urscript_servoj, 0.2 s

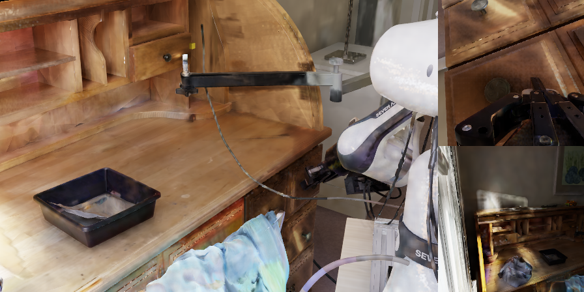R joints -125 74 38 -117 -47 190 -23, 242 -552 78, 62 -26 -74, 59 78 22, 0. Camera 108 661 715, 26 -88 -40, -96 -28 0
servoj([-2.1815, 1.2993, 0.6655, -2.0414, -0.8284, 3.3191, -0.4012])
rq_move(254)

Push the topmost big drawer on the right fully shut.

servoj([-2.1610, 1.3001, 0.6619, -2.0370, -0.8193, 3.3671, -0.3966])
